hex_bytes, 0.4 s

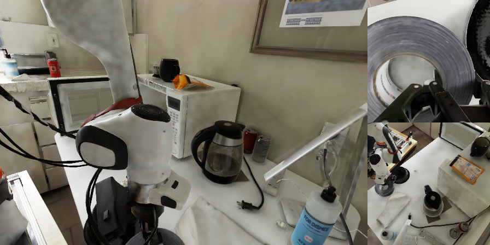R -58 451 298, -2 100 -1, -43 0 90, 41. Camera 483, 3 39 92, 100 -7 0

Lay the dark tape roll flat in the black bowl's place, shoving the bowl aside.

7F68018017FF7FD7F9FEF
